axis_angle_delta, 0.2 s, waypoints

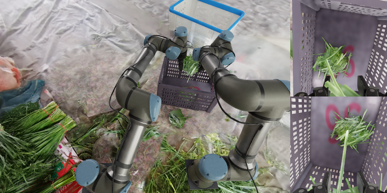R 675 -393 370, 12 21 -97, -99 13 -9, 44. L 692 -262 369, 6 -16 -99, 99 -13 8, 44. Camera -144 24 1237, 56 -1 -83, -4 -100 -1

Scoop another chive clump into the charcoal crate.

right position: 0.9 0.3 -0.7; rotation: 0.67 -0.28 0.69 1.6; gripper: 4.4
left position: 0.4 -0.7 -0.6; rotation: -0.17 -0.71 0.68 1.1; gripper: 4.4
